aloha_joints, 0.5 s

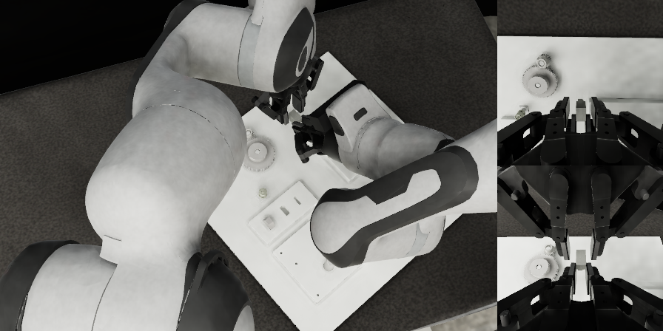R joints -44 36 45 -150 0 214 -81, 549 -179 89, 63 28 -73, 39 -92 -2, 12. L joints -23 49 -14 -76 3 118 -103, 582 -164 96, -16 -6 -98, 39 -92 -1, 27. Camera 163 41 1033, 34 -11 -93, -30 -95 0
[-0.400, 0.849, -0.252, -1.330, 0.058, 2.055, -1.798, 0.32, -0.776, 0.632, 0.787, -2.620, -0.007, 3.741, -1.414, 0.14]

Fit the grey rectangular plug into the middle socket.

[-0.400, 0.849, -0.252, -1.328, 0.058, 2.055, -1.798, 0.00, -0.776, 0.632, 0.787, -2.620, -0.007, 3.741, -1.414, 0.00]
